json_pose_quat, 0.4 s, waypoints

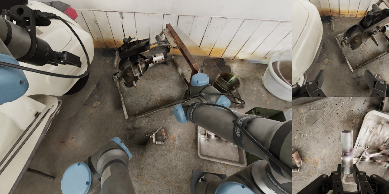R 383 -234 177, -19 -17 -97, 17 -97 14, 28. L 372 340 617, 49 2 -87, 0 -100 -2, 88. Camera 73 0 939, 49 10 -87, 11 -99 -5
{"right": {"position": [0.383, -0.234, 0.177], "rotation": [0.080, 0.989, 0.079, -0.100], "gripper": 0.028}, "left": {"position": [0.372, 0.340, 0.617], "rotation": [0.009, -0.967, 0.001, -0.254], "gripper": 0.088}}

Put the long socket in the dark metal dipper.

{"right": {"position": [0.401, -0.310, 0.210], "rotation": [0.095, 0.991, 0.013, -0.098], "gripper": 0.000}}
